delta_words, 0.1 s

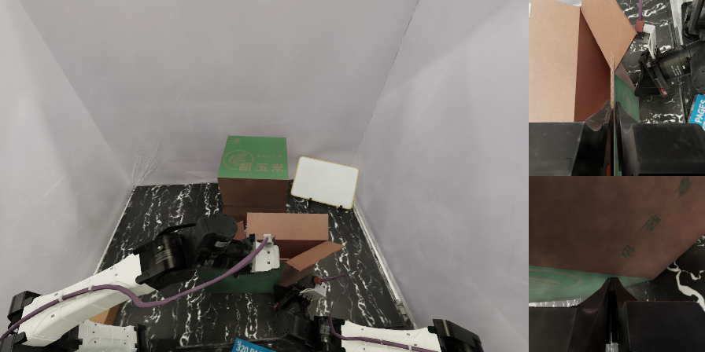R 57 766 248, -18 35 92, 70 70 -13, 0. L 12 544 239, 85 50 17, 1 31 -95, 2. Camera 867, 1 71 71, 100 -1 0

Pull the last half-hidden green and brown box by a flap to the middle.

R right 7 up 12 near 15 tipnear 3 tipright 1 L left 11 down 12 near 2 tipright 1 close 2
